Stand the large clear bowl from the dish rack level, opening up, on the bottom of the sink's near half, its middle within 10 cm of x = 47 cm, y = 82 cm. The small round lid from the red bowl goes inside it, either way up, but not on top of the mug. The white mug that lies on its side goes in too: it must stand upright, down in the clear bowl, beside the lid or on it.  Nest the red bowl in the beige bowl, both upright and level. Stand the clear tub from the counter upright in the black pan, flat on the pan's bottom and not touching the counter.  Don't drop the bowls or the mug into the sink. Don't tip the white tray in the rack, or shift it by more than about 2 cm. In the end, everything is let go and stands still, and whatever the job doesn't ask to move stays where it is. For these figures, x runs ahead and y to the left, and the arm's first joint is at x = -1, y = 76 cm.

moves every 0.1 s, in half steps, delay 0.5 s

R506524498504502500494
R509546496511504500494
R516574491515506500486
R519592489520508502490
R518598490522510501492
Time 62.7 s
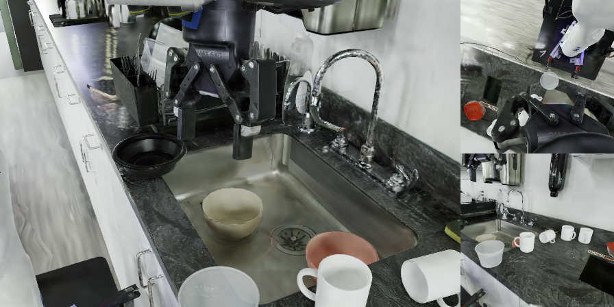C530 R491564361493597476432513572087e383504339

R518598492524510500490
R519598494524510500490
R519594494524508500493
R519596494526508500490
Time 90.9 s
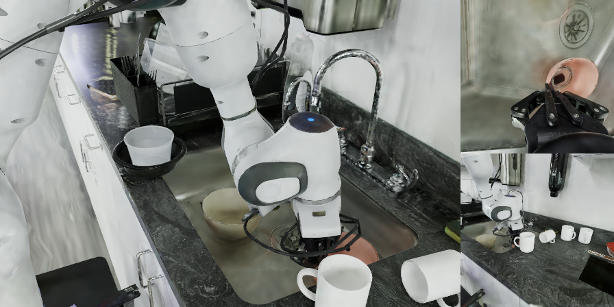C530 R541664419515599508575483563003e464515390

R495448504501484502498
R493402505500470500498
R492364508500458500498
R472358521502450499498
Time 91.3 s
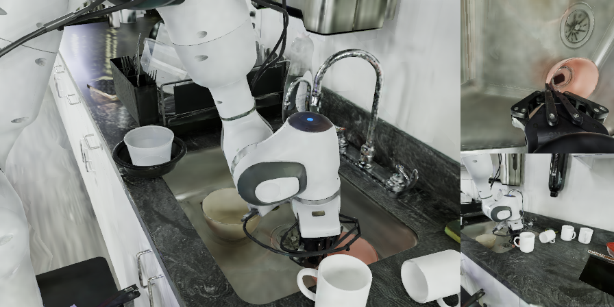C530 R541664419515599508575483564003e464514390

R450368537502446499498
R430412550501450497498
R420454558499454498498
R417486564499460498498
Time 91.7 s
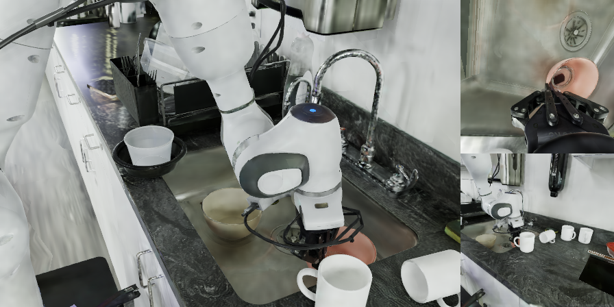C530 R541656420513599509568484571003e459510386

R440500548499470498498
R448504546499470498498
R451500549500470496498
R446496558500466496498
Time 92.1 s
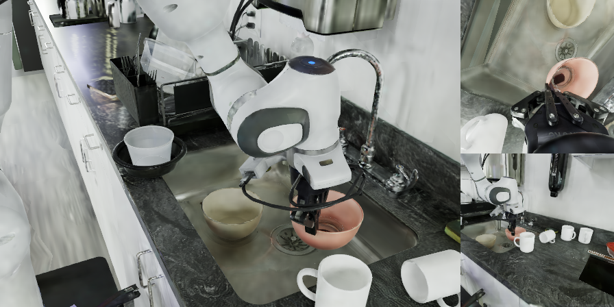C530 R531640428510599513548484586003e449502380

R459494550502474495498
R456492554502472495498
R453492557502470495498
R450494561502468495498
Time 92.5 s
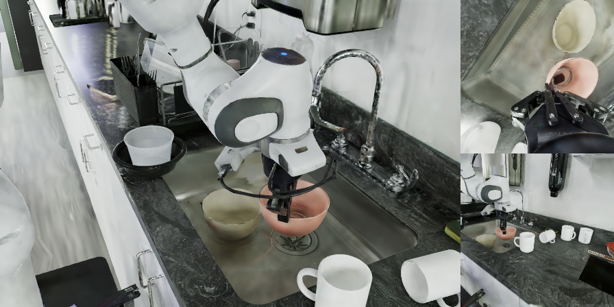C530 R521641435506599514535485592003e445500379

R459494552502474495498
R464494548504476494498
R472494540504480494498
R477494538504482494498
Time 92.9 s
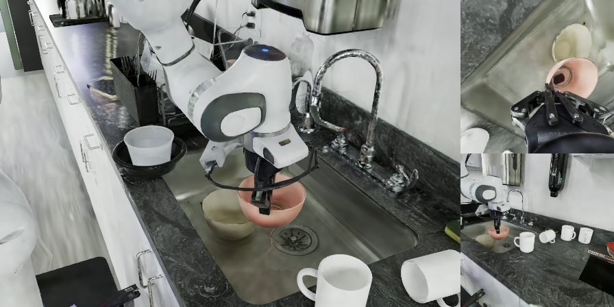C530 R513642441504599514524485596003e443500380

R481492537504484494498
R486492534504486494498
R491492530504488494498
R494492527504488494498
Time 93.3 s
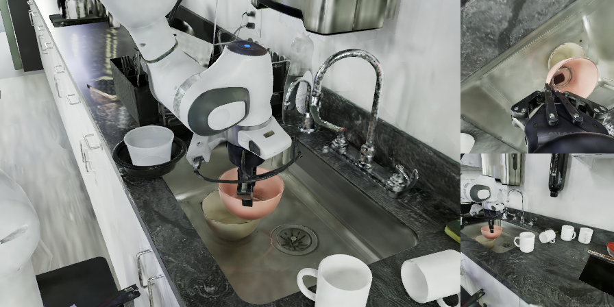C530 R505642448502599515513485598003e441500381

R497494523504490494498
R497494523504490494498
R495494524504490494498
R499494522504492494498
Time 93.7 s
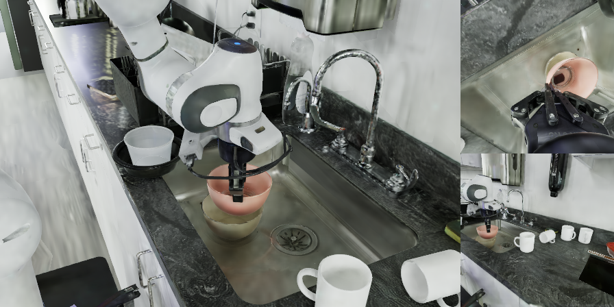C530 R500642452501599515507485599003e440499382

R504492520504494494498
R509492516504494494498
R511492515504496494498
R512492512504496494498
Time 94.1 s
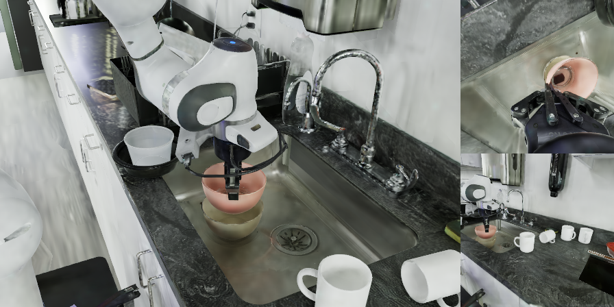C530 R498642454501599515503485599003e440499382

R512492512504496494498
R509494511502498495498
R508496508
R506498504
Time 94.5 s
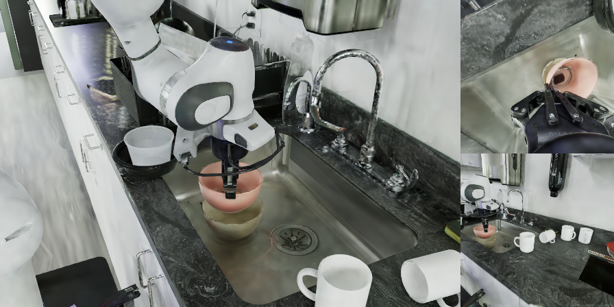C530 R497642454501599515502485599003e440499383

R505500502
R504500500
hold
hold
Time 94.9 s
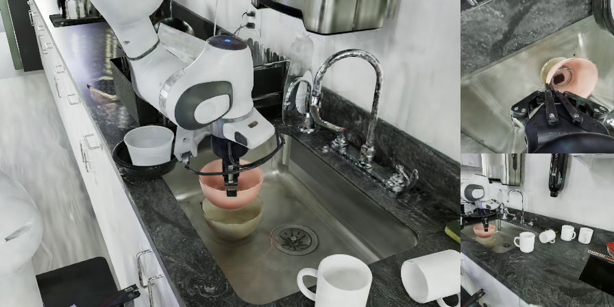C530 R498641456503599516499484599003e440499383

hold
hold
hold
hold
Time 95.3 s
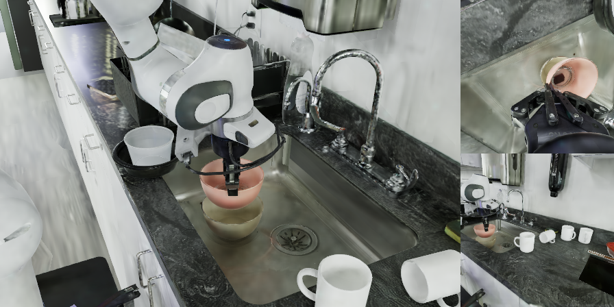C530 R499641455503599516500484599003e440499382

hold
hold
R500522500
R500540500
